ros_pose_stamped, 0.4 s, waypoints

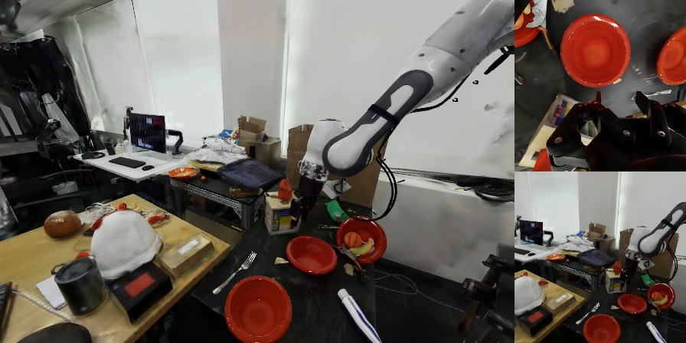R 636 50 168, 7 17 -98, -9 98 16, 62. Camera 323 524 565, 70 -62 -36, -66 -75 1
pose: {position: {x: 0.6357, y: 0.0498, z: 0.1677}, orientation: {x: -0.043, y: 0.995, z: 0.083, w: 0.038}}
gripper: {position: 0.0619}

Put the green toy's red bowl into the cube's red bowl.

pose: {position: {x: 0.6004, y: 0.1247, z: 0.1388}, orientation: {x: -0.020, y: 0.994, z: 0.109, w: 0.025}}
gripper: {position: 0.0569}
